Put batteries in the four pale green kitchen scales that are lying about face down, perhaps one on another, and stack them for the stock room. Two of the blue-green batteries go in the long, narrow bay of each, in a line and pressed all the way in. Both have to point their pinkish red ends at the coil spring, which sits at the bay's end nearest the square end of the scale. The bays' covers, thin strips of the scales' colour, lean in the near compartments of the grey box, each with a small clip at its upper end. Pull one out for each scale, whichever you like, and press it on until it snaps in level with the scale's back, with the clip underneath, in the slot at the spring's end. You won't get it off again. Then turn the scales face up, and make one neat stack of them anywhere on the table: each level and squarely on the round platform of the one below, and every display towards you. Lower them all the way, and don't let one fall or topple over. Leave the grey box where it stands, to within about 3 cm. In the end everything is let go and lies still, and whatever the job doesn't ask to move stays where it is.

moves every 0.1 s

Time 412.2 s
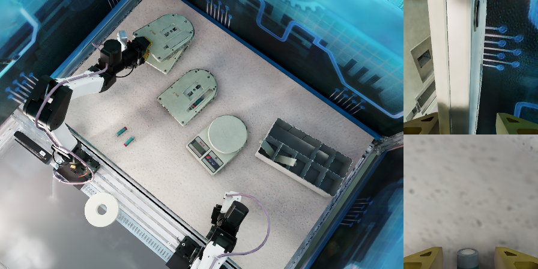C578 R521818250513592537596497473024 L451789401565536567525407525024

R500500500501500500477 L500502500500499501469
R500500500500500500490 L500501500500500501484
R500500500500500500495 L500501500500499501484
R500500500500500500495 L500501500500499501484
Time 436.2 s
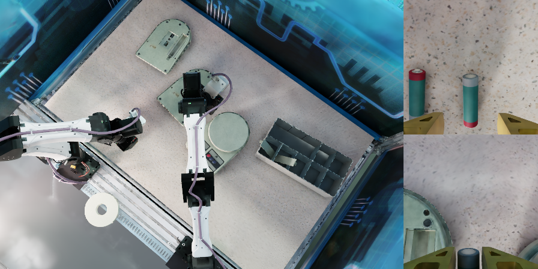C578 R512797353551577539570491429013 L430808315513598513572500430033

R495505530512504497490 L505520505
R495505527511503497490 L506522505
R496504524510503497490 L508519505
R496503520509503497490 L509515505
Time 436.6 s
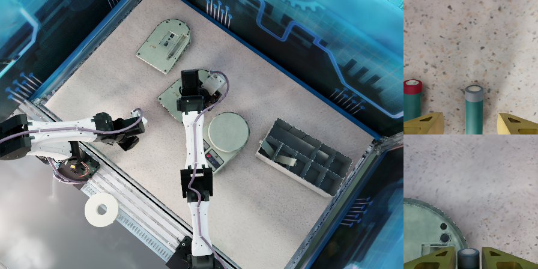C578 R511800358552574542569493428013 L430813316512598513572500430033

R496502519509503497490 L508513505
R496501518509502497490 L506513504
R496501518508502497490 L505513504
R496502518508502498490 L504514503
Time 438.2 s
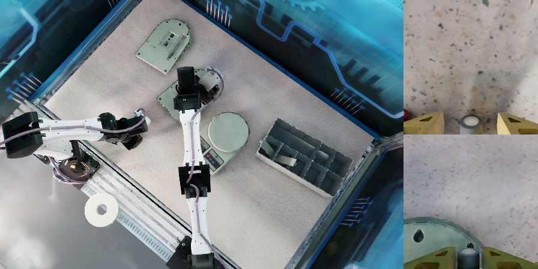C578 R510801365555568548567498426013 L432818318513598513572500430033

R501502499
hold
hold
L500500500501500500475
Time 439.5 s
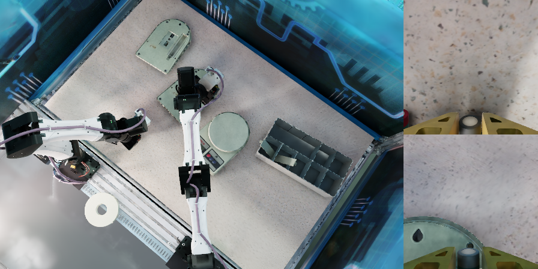C578 R510802364555568548567498426013 L432818318513598513572500430013

L501480512
L503461524501499498490
L509448541502498496490
L515442549503499495490
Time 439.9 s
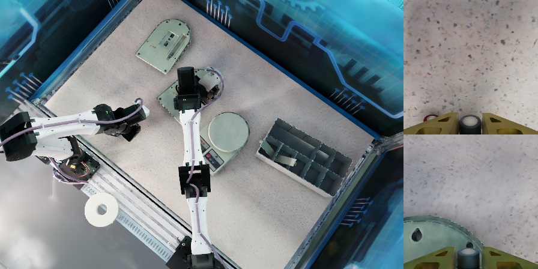C578 R510802364555569548567498426013 L434809327517597516575497434013

L512453546502501497490
L508466538501503500490
L507476533499503502490
L505485521499503503490
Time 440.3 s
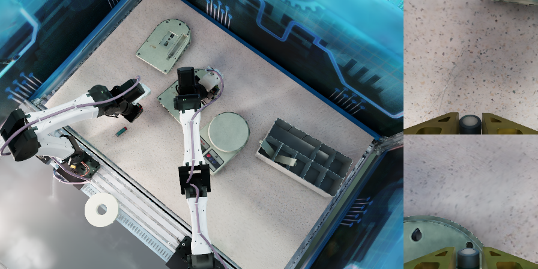C578 R510802364555569548567498426013 L438799341520596520577497436013

L509486524499503501490
L512486529500502500490
L516484540501500499490
L514486530
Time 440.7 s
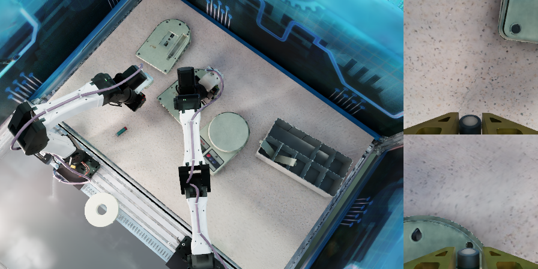C578 R510802364555569548567498426013 L441796350520596520577497437013

L515490530501501498490
L517493532501501498490
L521493542502500497490
L518493533503501497490
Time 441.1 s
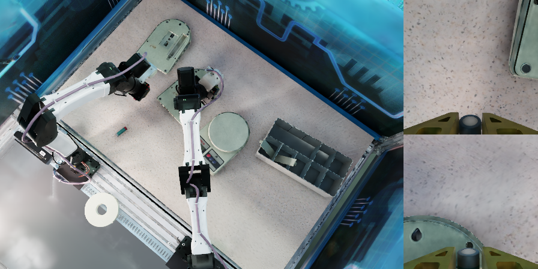C578 R510802364555569548567498426013 L444796359520596521578497438013

L520491534504501496490
L523491538504501496490
L528491547505500496490
L522493537504500496490
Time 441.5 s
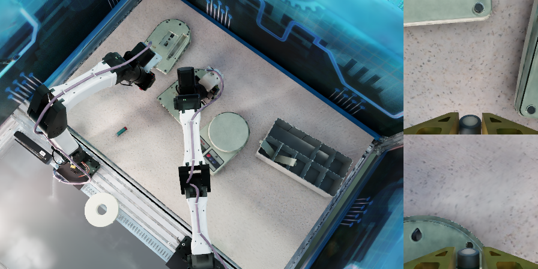C578 R510802364555569548567498426013 L449796369521595523579497439013

L522493535504500496490
L524493538504500496490
L529492547505499496490
L521495536504499497490
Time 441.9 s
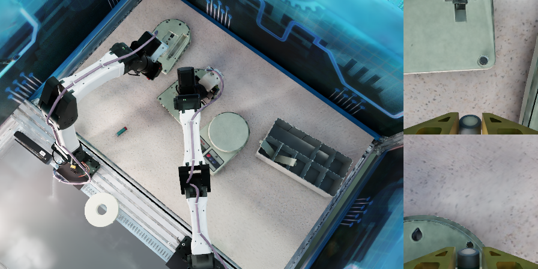C578 R510802364555569548567498426013 L455796379524593527580497440013

L520497534503499498490
L521498536504499498490
L527498545505499497490
L517501533503499499490
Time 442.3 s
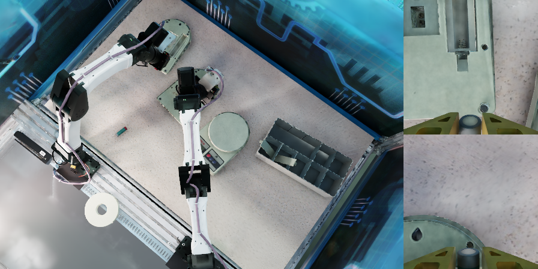C578 R510802364555569548567498426013 L462796389526592530581497441013

L517503533503498499490
L519503535504498500490
L523503540504498499490
L516505531503498500490
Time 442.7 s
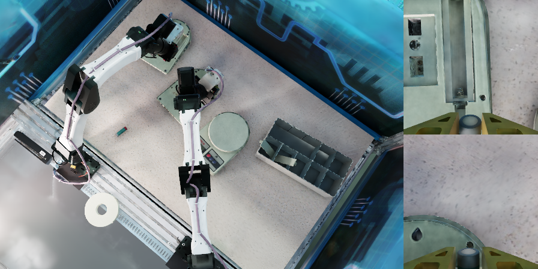C578 R510802364555569548567498426013 L470797399529590533581496441013

L509509525502497502490
L506509522501497502490
L508508523502497502490
L506508521502497502490
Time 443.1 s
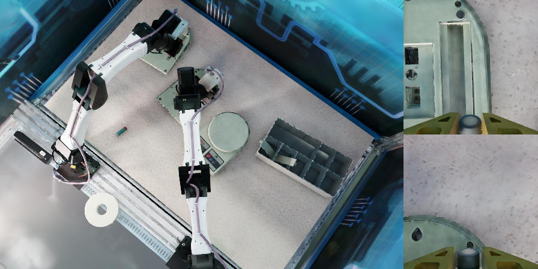C578 R510802364555569548567498426013 L474799404529589535581496442013

L503508518501497502490
L501507516501497502490
L501506515501497502490
L500506514501497502490
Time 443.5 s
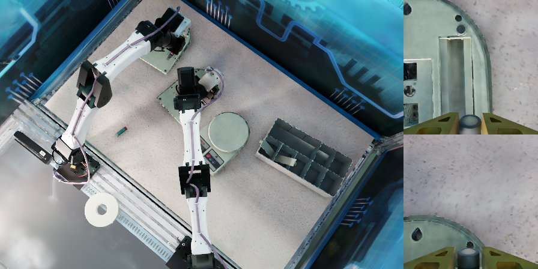C578 R510802364555569548567498426013 L476800407529589536581497442013

L501506514501497502490
L500507514501497502490
L499506512501497502490
L496506510501497502490
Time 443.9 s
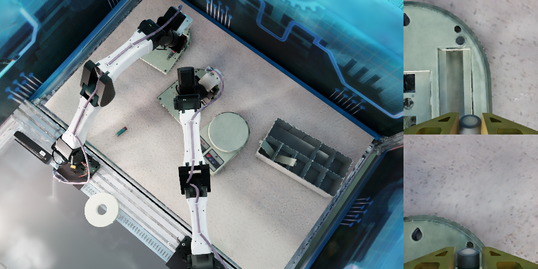C578 R510802364555569548567498426013 L477801409529589536581497442013

L495504508501497502490
L496504508501497502490
L496504508501497502490
L496504508501497502490
L496503506
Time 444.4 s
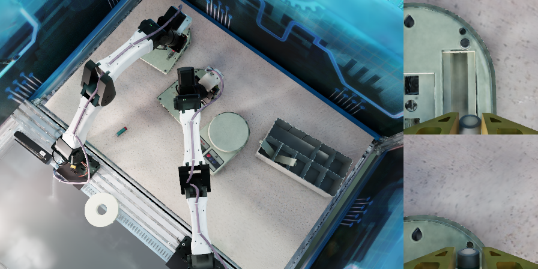C578 R510802364555569548567498426013 L477802410528589537582498443013

L497503504
L498501502
hold
hold
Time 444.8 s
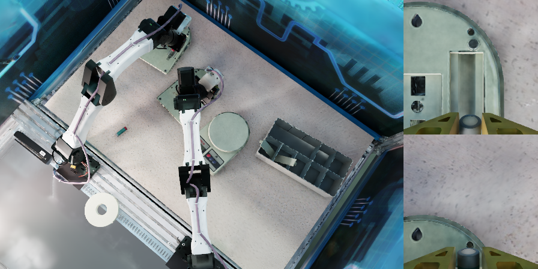C578 R510802364555569548567498426013 L476802411526589538583499444013

hold
hold
R498502501 L500506501499500501490
R496503501 L500511501498500501490
R496505502499499500490 L499515502497500502490
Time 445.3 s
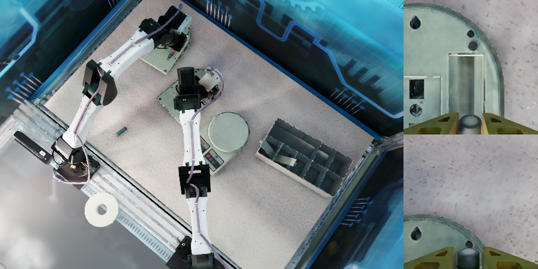C578 R510802364555569548567498426013 L476804411526589538583499445013

R495505502 L497516501497500502490
R495505503 L497510500
R495504504 L498507499
R495505504 L499508498498500501490
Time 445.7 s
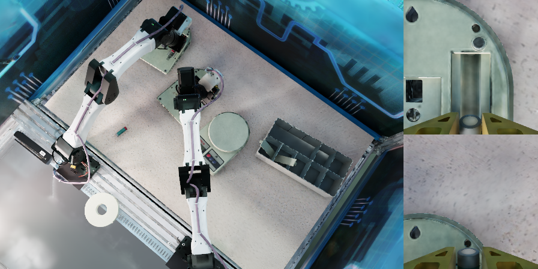C578 R510802364555569547567497426013 L476807412524590536584500445013

R495506504 L499510498
R495507504 L499513498
R495507504 L499511498
R496507503 L499507498
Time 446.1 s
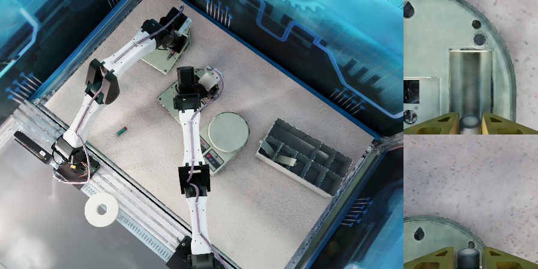C578 R509802365554569548568498426013 L475809412523591535584500445013

R497508501 L499507498
R498505500 L499507498
R500502501 L499507498
L499507498
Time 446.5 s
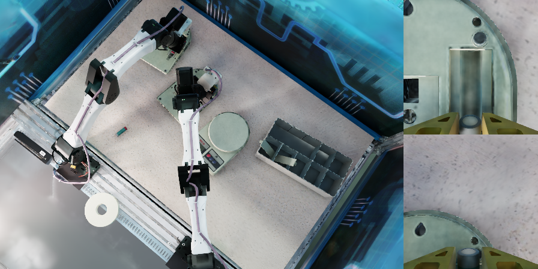C578 R508803365554569548568497427013 L475809412523591535584500445013

L500505498
hold
R501498500 L502498501
R500498500 L502498500
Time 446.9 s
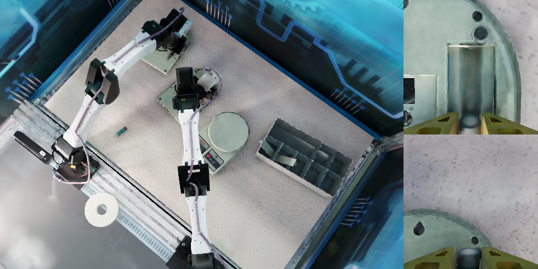C578 R508804365554569547568497427013 L475811412523591535584500445013

R500498500 L501498500
R501498500 L500498499
R501498500 L500498499
R500498500 L500498499
L500498499
L499498499
L500498499
L499498499
L499498499
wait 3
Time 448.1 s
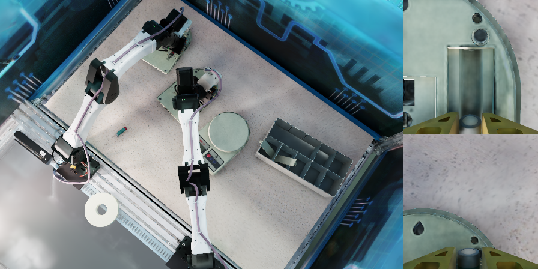C578 R508804365554570547568497427013 L475811412523591535584500445013

R500498500
R501497501
R500496501
R500495501
R500496501
R500499501 L499499499499500501514
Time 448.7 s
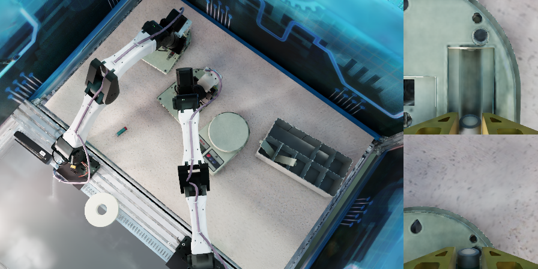C578 R508805364554570547568496427013 L475811412523591535584500445014

R499502501501501499490 L500499500499500501505
R499505501 L500499499
R499505501500501499490 L500500500
R499508501 L503499502
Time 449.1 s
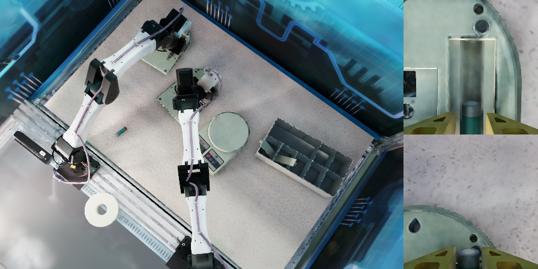C578 R508806364554570547568496427013 L474810411522592533584500445018

R500511500 L503499503
R500511500 L504495504502501498500
R500511500 L503494503
R500507500 L503492503502500498500
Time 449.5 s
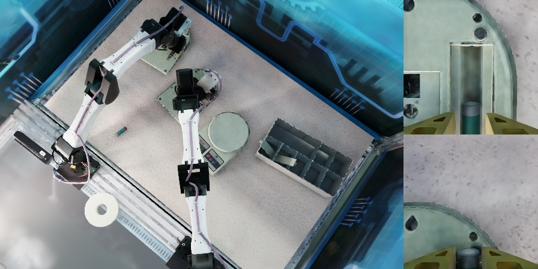C578 R508807364554570546568496427013 L475808411523591535584500445018

R500505500 L503489503503500498500
R500506500 L502491502
R498505498498501501490 L502492502
R495505497498501502490 L502492502
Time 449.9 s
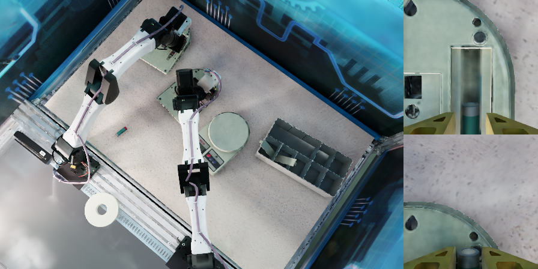C578 R508807364554570547568496427013 L475807411523591535584500445018

R493505495497501503490 L502492502
R492509492495501504490 L502492502
R493511492495500504490 L502492502
R495513493495500503490 L502492502
